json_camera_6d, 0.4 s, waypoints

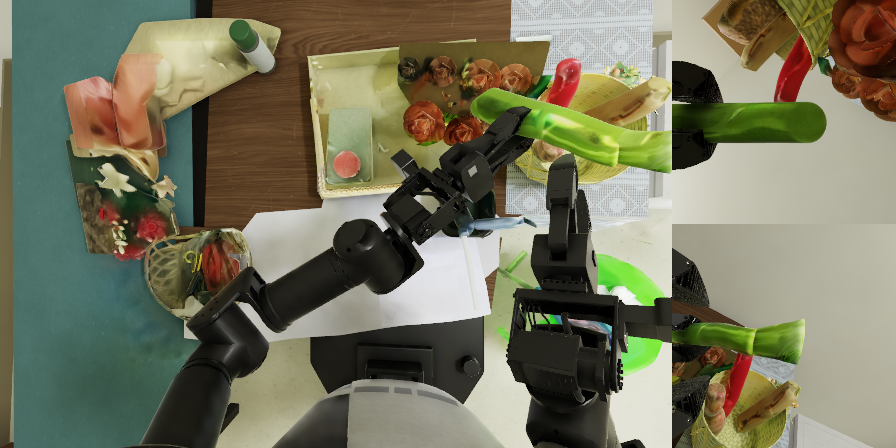R 317 -65 511, 35 -83 44, 56 56 61, 71. L 314 -170 607, 77 -64 -2, -49 -57 -66, 16. Camera 934, -15 -2 -99
{"right": {"position": [0.317, -0.065, 0.511], "rotation": [0.751, -0.038, -0.659, 0.561, 0.564, 0.606], "gripper": 0.071}, "left": {"position": [0.314, -0.170, 0.607], "rotation": [-0.409, -0.513, 0.755, -0.493, -0.572, -0.656], "gripper": 0.016}}

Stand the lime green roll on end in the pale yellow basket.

{"right": {"position": [0.315, -0.066, 0.512], "rotation": [0.762, -0.027, -0.647, 0.545, 0.566, 0.619], "gripper": 0.071}, "left": {"position": [0.322, -0.172, 0.601], "rotation": [-0.404, -0.504, 0.763, -0.515, -0.564, -0.645], "gripper": 0.009}}
